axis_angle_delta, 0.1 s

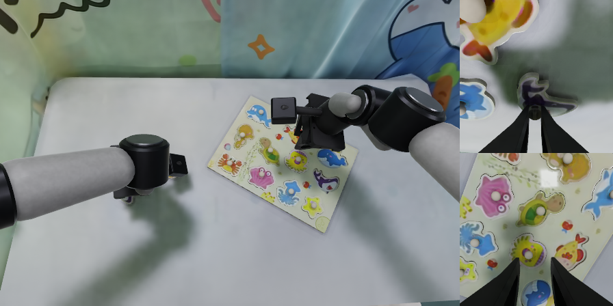R 482 -235 97, 3 26 -97, 100 -9 1, 28. L 421 130 20, -5 34 -94, -98 -19 -1, 11. Camera 251 -48 607, 37 -7 -93, -5 -100 6

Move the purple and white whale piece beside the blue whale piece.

right position: 0.0 0.0 0.0; rotation: 0.60 -0.73 0.32 0.1; gripper: 2.8
left position: 0.0 0.0 0.0; gripper: 2.3
